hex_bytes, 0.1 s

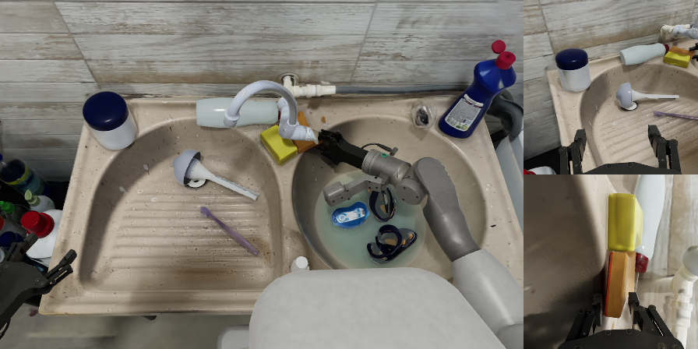R 132 800 503, -74 31 60, -23 -95 20, 31. L -361 643 189, 35 26 90, 93 -1 -37, 72. Camera 806, 0 89 46, 100 0 0

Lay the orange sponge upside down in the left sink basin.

7FE8058017F9803801EE5800800800800800800000
